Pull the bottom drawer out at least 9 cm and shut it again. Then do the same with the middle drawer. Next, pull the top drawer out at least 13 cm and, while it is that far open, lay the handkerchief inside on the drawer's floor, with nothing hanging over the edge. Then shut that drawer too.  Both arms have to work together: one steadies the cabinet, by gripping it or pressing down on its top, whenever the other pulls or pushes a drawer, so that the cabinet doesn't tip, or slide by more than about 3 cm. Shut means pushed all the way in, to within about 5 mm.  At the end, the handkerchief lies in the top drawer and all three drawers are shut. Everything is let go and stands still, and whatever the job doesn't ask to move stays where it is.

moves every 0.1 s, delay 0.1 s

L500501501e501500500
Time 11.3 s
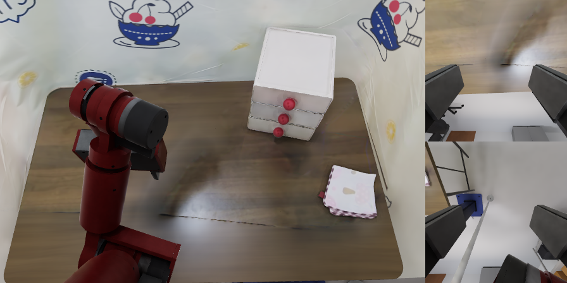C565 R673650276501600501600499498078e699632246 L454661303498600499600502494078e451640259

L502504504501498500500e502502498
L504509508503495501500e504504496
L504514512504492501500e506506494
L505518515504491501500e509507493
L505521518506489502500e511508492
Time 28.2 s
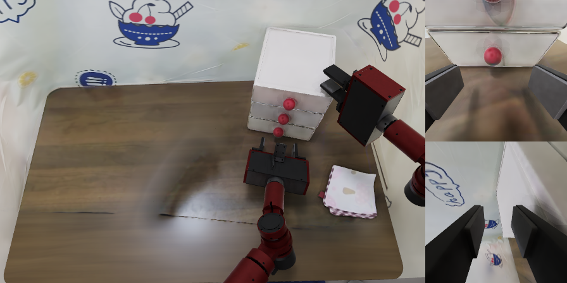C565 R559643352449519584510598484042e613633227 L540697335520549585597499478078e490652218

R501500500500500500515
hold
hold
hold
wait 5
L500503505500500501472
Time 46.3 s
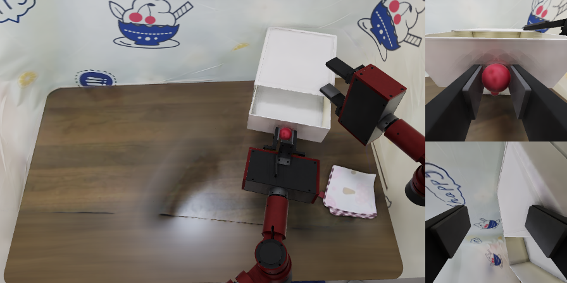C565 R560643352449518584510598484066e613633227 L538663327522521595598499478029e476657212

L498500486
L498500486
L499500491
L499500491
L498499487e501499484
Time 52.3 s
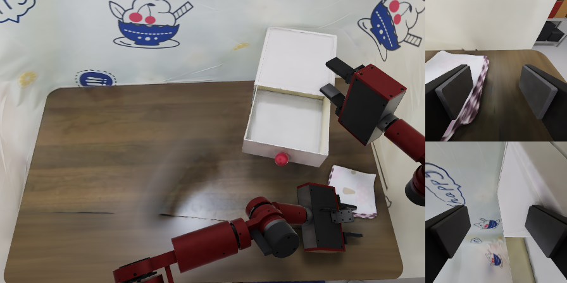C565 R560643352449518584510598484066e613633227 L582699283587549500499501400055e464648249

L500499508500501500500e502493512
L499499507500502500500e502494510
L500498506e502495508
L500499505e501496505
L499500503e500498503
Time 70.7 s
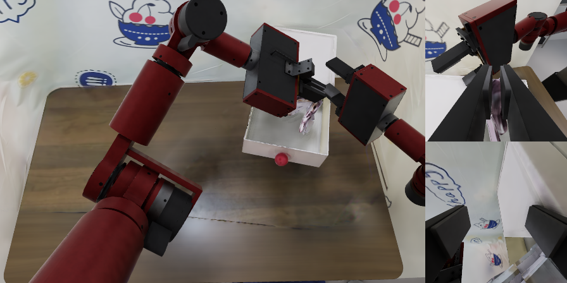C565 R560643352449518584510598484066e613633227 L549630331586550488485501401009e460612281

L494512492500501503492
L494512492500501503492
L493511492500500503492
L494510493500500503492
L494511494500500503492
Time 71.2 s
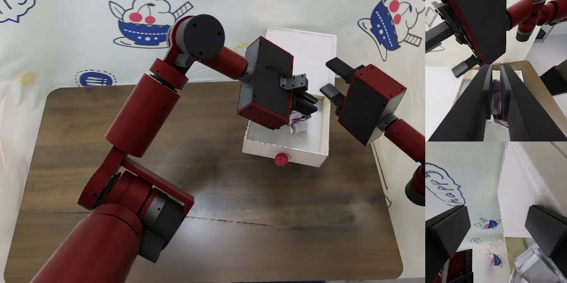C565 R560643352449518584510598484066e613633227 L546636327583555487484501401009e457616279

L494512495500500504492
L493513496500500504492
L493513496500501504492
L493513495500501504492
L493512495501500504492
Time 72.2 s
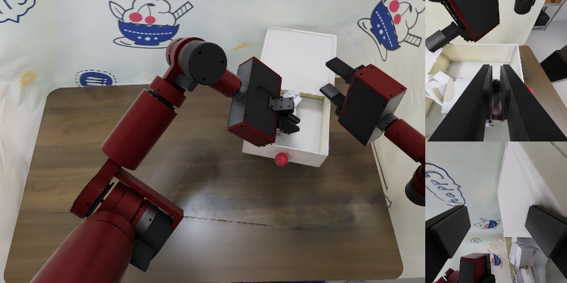C565 R560643352449518584510598484066e613633227 L539648323574566487482500402009e453620277

L494513500501500504492
L494514499500500505492
L495510499500501503492
L496510501500501502492
L495513501500500503492
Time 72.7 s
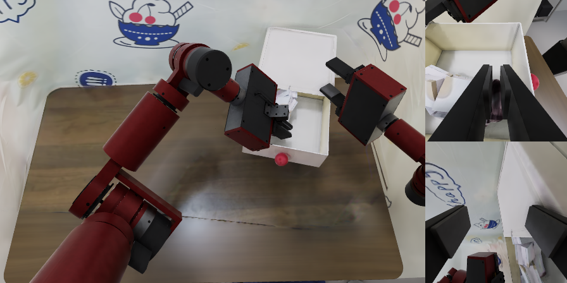C565 R560643352449518584510598484066e613633227 L536655323570571487481501402009e453620277

L496513501501500504492
L495514501501500504492
L497508500
L499503500499500500514
L500501500499500500514
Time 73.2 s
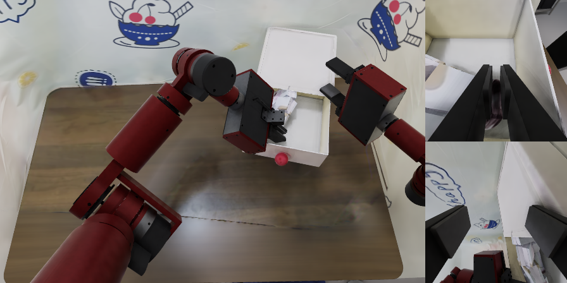C565 R560643352449518584510598484066e613633227 L534660323566574487480501402012e453621276

L500500500500500500506
hold
hold
hold
L499480498500500503500
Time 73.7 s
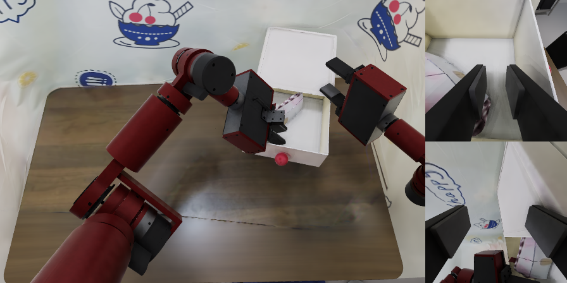C565 R560643352449518584510598484066e613633227 L535660323566574487480500402022e453620277

L498459495501500505500
L497456490502500505500
L496462484502500505500
L498480490502500503500
L500494498
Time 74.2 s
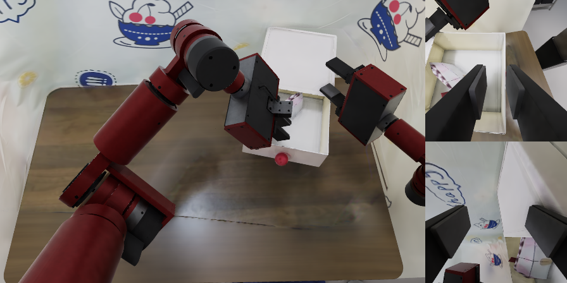C565 R560643352449518584510598484066e613633227 L533644318560579488481500402022e451614280

hold
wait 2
L502503505
L504505510500499502500
L505504512500499503500
L505504512500499503500
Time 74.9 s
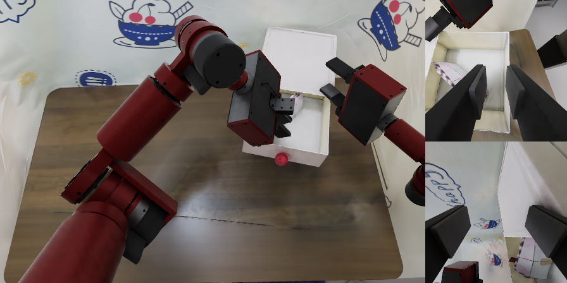C565 R560643352449518584510598484066e613633227 L534644321558581489482500402022e453613281

L506504512
L506504512501500502500
L505504512501499503500
L504503508
L504505507500500501500
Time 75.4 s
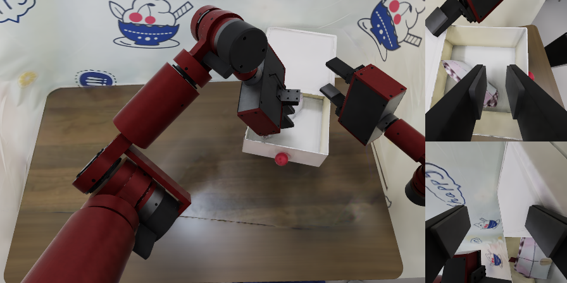C565 R560643352449518584510598484066e613633227 L536647327554583491484500401022e459608283

L503507507
L503506506500500501500
L503506506500499502500
L503506506
L502505505
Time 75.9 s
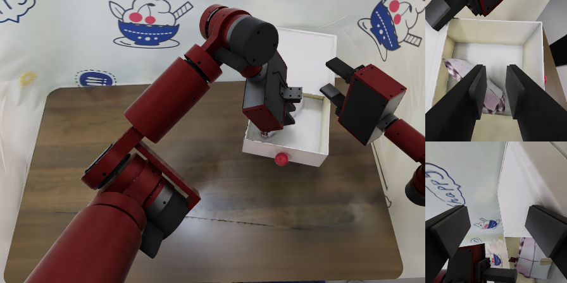C565 R560643352449518584510598484066e613633227 L538650330552585492485500401022e462606284

L502504503
L502503503
L501503504500500501500
L501503504
L502503503
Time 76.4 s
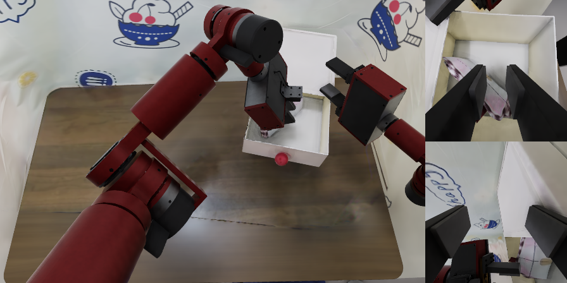C565 R560643352449518584510598484066e613633227 L539652332552585492485499401022e465605284

L502503502
L501503502501500501500
L501502502
L501502502
L501502502
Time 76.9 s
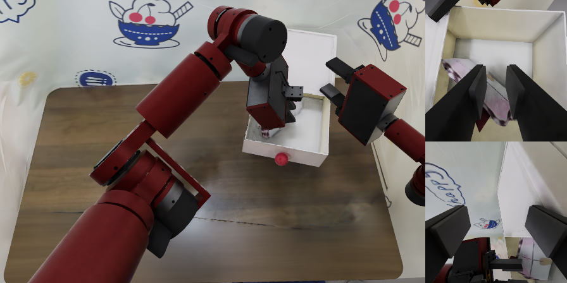C565 R560643352449518584510598484066e613633227 L539654334551586492485500401022e466604284

L501501502
L501501502
L501502502
L501502501
L501501501
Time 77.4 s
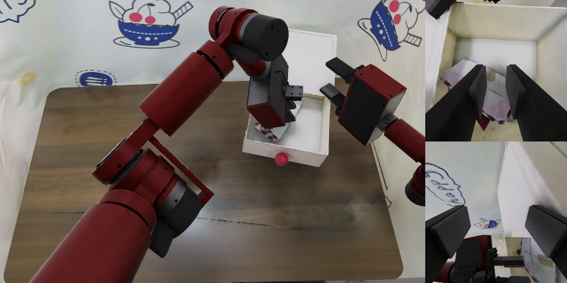C565 R560643352449518584510598484066e613633227 L540655335551586492485500401022e467603285

L501501502500500501500
L501501502
L501501501
L501502501
L501502502
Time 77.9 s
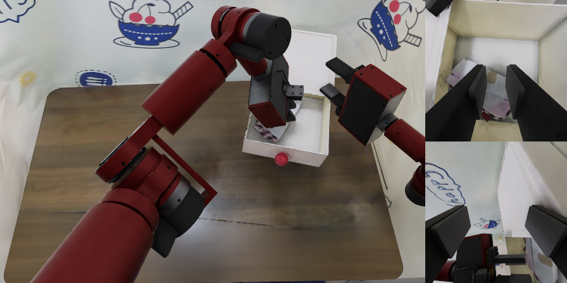C565 R560643352449518584510598484066e613633227 L540656335550586492486500401022e469602285

hold
hold
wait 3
L499500500
L499501500
L499502500
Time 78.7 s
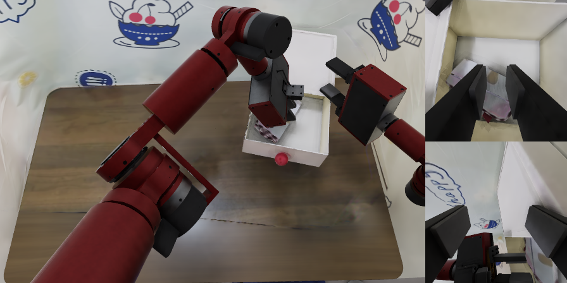C565 R560643352449518584510598484066e613633227 L540656336550586492485500401022e469602285

L498503500
L498503500
L498502500
L498502500
L498502501
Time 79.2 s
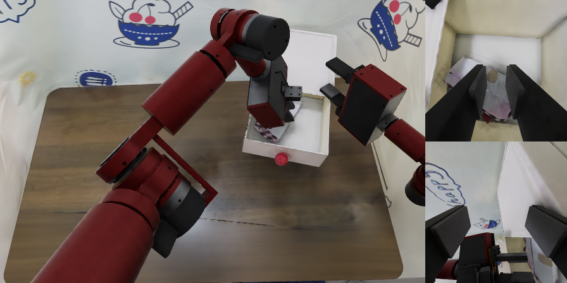C565 R560643352449518584510598484066e613633227 L539657336550586492485500401022e469603285

L498502501500499500500
L499502500
L498503500
L498502500
L498502500
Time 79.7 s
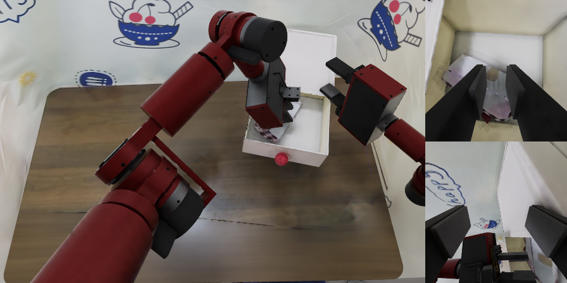C565 R560643352449518584510598484066e613633227 L539658336550586493486500401022e468603284

L498502500
L498502501
L498503501
L499502500
L499502500
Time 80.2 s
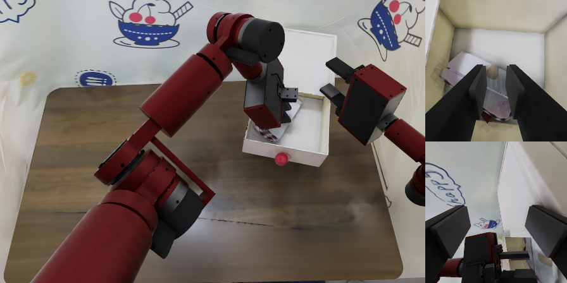C565 R560643352449518584510598484066e613633227 L538659336550586493486500401022e468604284

L498502500
L498502500
L498502500
L498502500
L498502501
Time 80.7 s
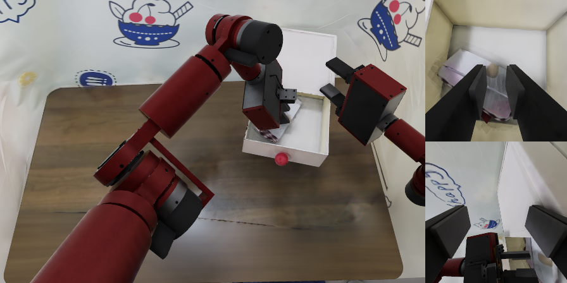C565 R560643352449518584510598484066e613633227 L537660336550586493486500401022e467604284

L498502501
L498502500
L498502500
L498502500
L498502500
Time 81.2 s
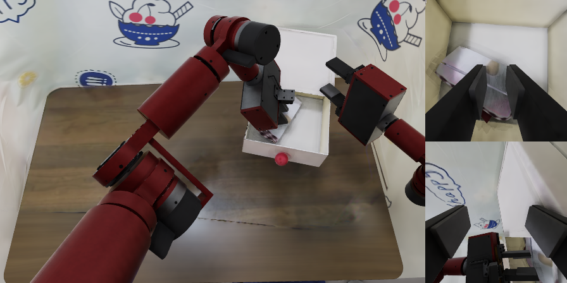C565 R560643352449518584510598484066e613633227 L537661337550586493486500401022e467605284

L498502501
L498502501
L499502500
L499502500
L498502500
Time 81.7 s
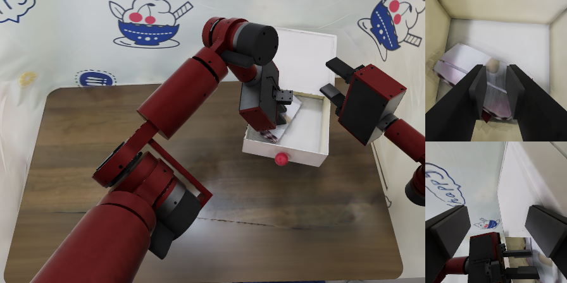C565 R560643352449518584510598484066e613633227 L536662337550586493486500401022e467605284

L497502500
L498502501
L498502501
L498502500
hold
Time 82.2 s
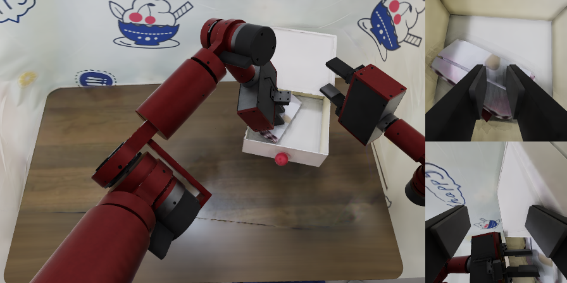C565 R560643352449518584510598484066e613633227 L535663337550586493486500401022e466605284

hold
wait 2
L501480488500500501500
L501459477
L499460467501502500500
L499467460501504498500
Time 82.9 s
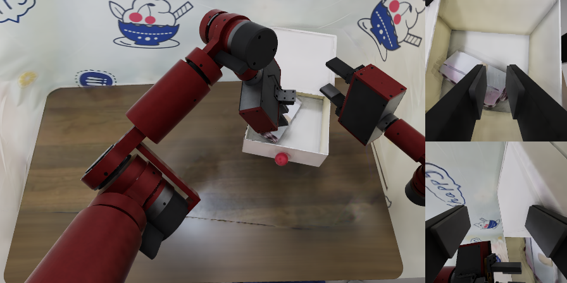C565 R560643352449518584510598484066e613633227 L535652330549587492486499401022e461607284

L499484477
L499498495
hold
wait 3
L500500494
L500500488
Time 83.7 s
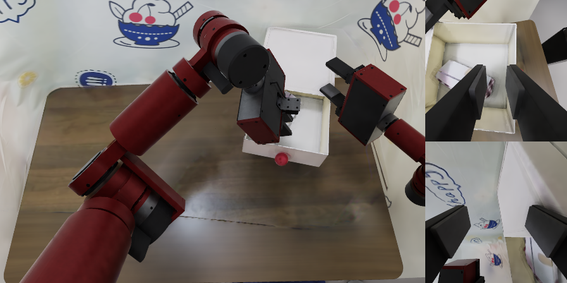C565 R560643352449518584510598484066e613633227 L535646321550586491483500402022e456610282

L499501486
L499501486
L500501486499501501500
L500501488
L500500489
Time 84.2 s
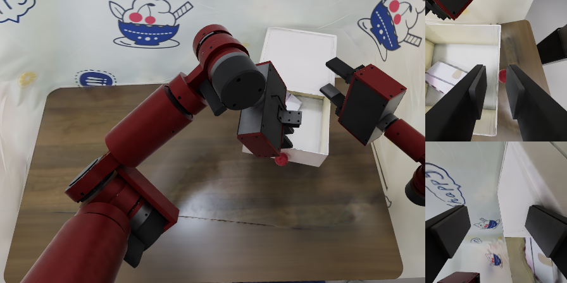C565 R560643352449518584510598484066e613633227 L534646314550586491482500402022e454614281

L499501487
L499502486500501500500
L500502486
L500502486500501501500
L499502489
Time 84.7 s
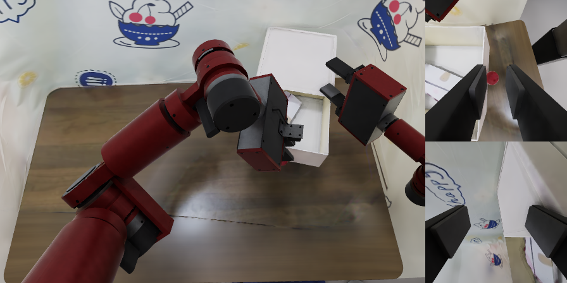C565 R560643352449518584510598484066e613633227 L534647307549586490481500402022e451617279

L499504490
L498507489500501501500
L498508488
L498508488500501501500
L498509488500501502500
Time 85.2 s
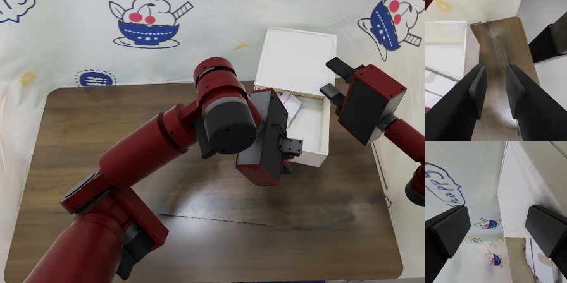C565 R560643352449518584510598484066e613633227 L533649301548587489479500402022e450620277

L498507492
L499509496
L499512498
L499514498e504512492
L499515498500501501500e505513492
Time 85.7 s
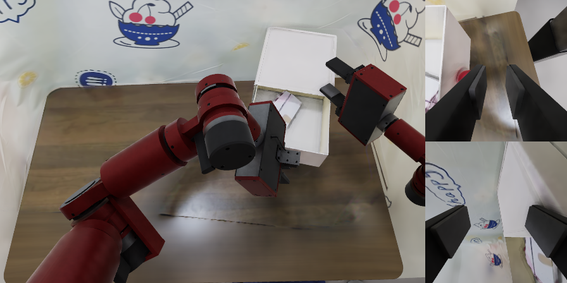C565 R560643352449518584510598484066e613633227 L532655298546588489479500402022e449623275

L501514497
L500510498
L501507504
L502506511
L503506512
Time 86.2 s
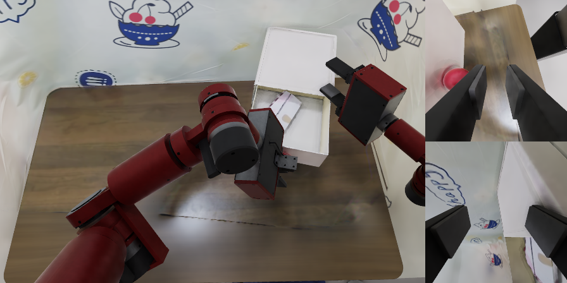C565 R560643352449518584510598484066e613633227 L533660299546588489478499402022e450626273

L503506512e509502500
L502506512e509502500
L502503506
L502500508500499500500
L503499512
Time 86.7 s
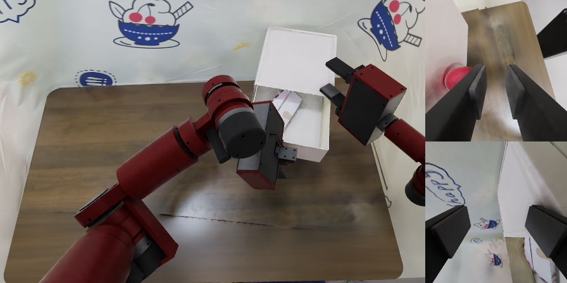C565 R560643352449518584510598484066e613633227 L534663305546588489478499402022e453626273

L503499514501499499500
L503499514501498499500
L503500514
L503500514500499500500
L503499514500498500500
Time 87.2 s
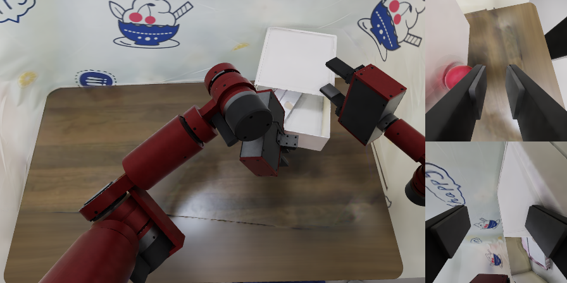C565 R560643352449518584510598484066e613633227 L535663312547588491481500402022e456623275

L502499508
L502499508
L503500512500499499500
L504499514
L503499513500499500500
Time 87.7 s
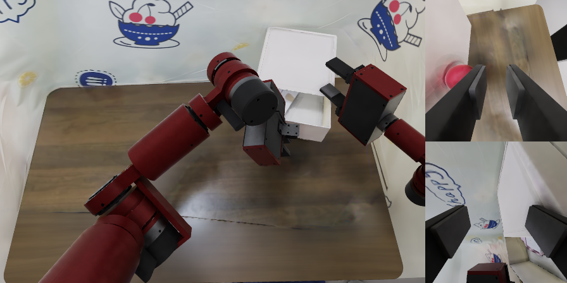C565 R560643352449518584510598484066e613633227 L537663318547588492483500401022e459621277

L503499514500498500500
L503499514
L503499514500499499500
L503499508
L502499508500499500500
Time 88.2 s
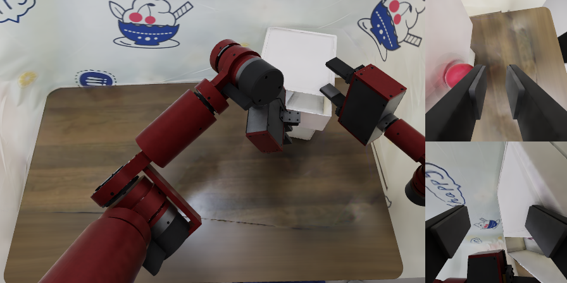C565 R560643352449518584510598484066e613633227 L538663325548587493486500401022e463616279

L503500512500498500500
L503499514
L503499514500499499500
L504499514
L503499513500498499500
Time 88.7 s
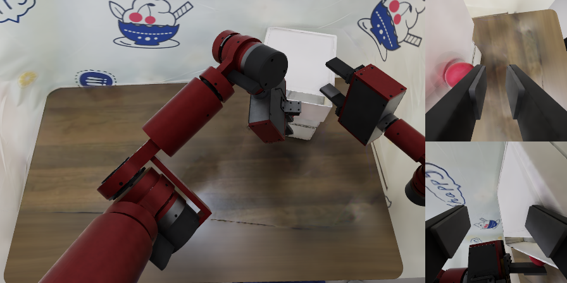C565 R560643352449518584510598484066e613633227 L540663331549587494488500401022e467612281

L503498513
L502499508
L503499508
L503500512
L503498508
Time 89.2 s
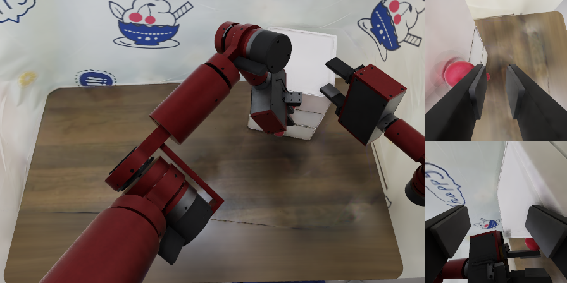C565 R560643352449518584510598484066e613633227 L541663337550587495490500401022e470607283

L499488487500500500508
L495479471500500500508
L486476465500500500528
L481472464500500500526
L488485480500500500510
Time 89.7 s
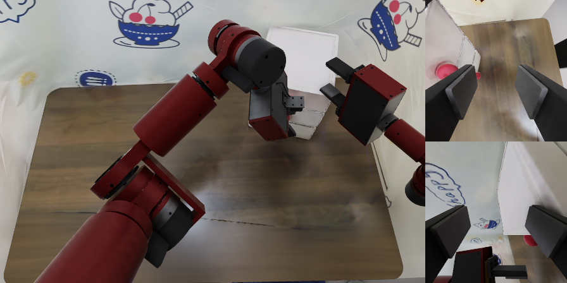C565 R560643352449518584510598484066e613633227 L538653326550587495490499400051e463612281

L496497496
hold
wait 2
R504496496501501500500e500503494
R513482487505504502500e501510480
R517470476508504504500e503514469
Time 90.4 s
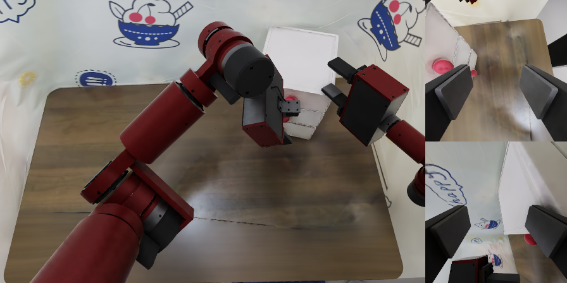C565 R561640351451516586509599487066e613634225 L536651323550587494490499400056e459614280

R510475476506502504500e503511474
R504491489e501504488
R501499498
hold
hold
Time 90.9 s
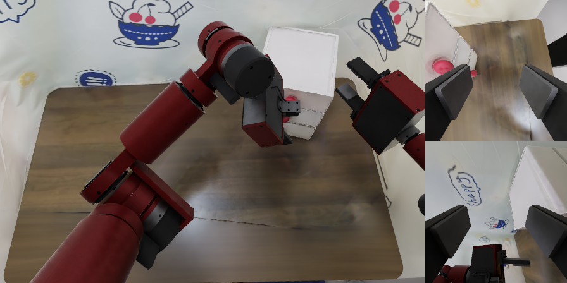C565 R565632344453508588504600493067e614638217 L535651323550587494490499400056e459614280

hold
hold
hold
hold
hold
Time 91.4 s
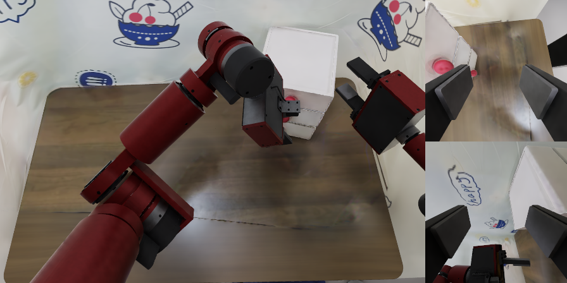C565 R565632344453508588504600493067e614637217 L535651323550587494490499400056e459614280

hold
hold
hold
hold
hold
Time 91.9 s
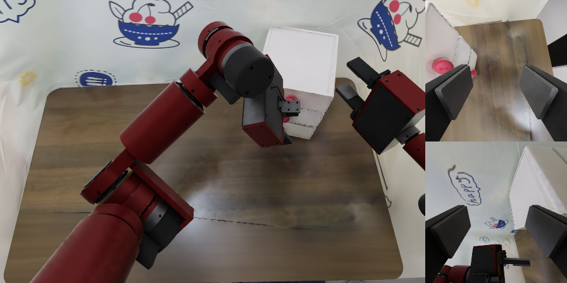C565 R565632344453508588504600493067e614637217 L535651323550587494490499400056e459614280

hold
hold
hold
hold
hold
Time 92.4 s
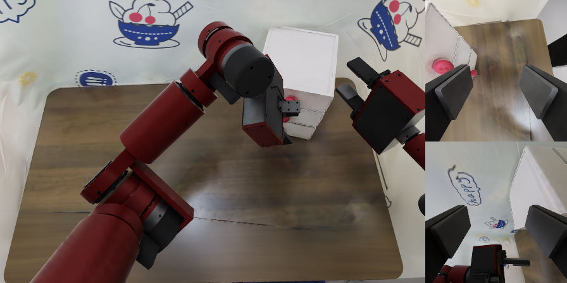C565 R565632344453508588504600493067e614637217 L535651323550587494490499400056e459614280

done
